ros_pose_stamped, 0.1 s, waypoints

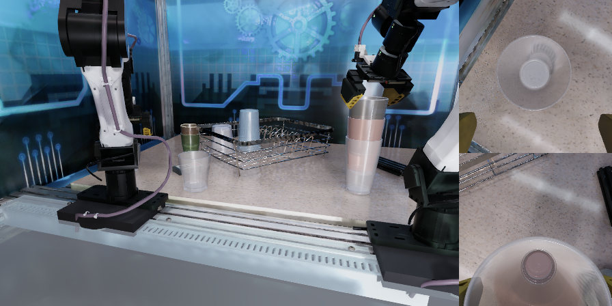R 258 -216 223, 47 22 -86, 43 -91 0, 82. L 193 423 117, 38 23 -90, 53 -85 0, 92. Camera -508 -101 294, 92 28 -27, 29 -96 0
right_pose: {position: {x: 0.2580, y: -0.2161, z: 0.2232}, orientation: {x: -0.940, y: -0.210, z: -0.262, w: 0.059}}
right_gripper: {position: 0.0815}
left_pose: {position: {x: 0.1935, y: 0.4226, z: 0.1170}, orientation: {x: -0.936, y: -0.269, z: -0.219, w: 0.062}}
left_gripper: {position: 0.0918}

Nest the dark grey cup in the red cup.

right_gripper: {position: 0.0930}
left_pose: {position: {x: 0.1994, y: 0.4289, z: 0.0978}, orientation: {x: -0.935, y: -0.272, z: -0.217, w: 0.063}}
left_gripper: {position: 0.0926}
